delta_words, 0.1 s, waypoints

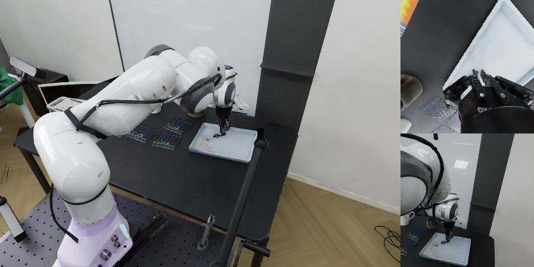R 99 832 1036, 0 100 0, 30 0 -96, 20. Camera 862, -1 63 78, 100 1 0

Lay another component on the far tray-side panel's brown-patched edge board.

R left 2 down 14 near 1 cw 3
